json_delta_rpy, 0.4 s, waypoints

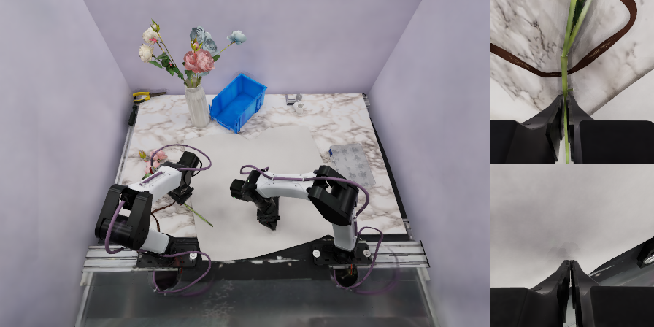R 100 -70 33, -7 -35 -94, -11 -93 35, 0. L 205 278 19, 14 35 -93, 79 -61 -11, 2. Camera -165 45 970, 49 -2 -87, -2 -100 1

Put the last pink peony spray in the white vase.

{"right": {"position": {"x": 4.2, "y": 3.6, "z": -26.5}, "rotation": {"roll": 0.4, "pitch": -0.8, "yaw": 0.0}}, "left": {"position": {"x": -6.7, "y": 3.0, "z": 1.0}, "rotation": {"roll": 1.2, "pitch": 1.2, "yaw": 1.4}, "grip": 0.00}}
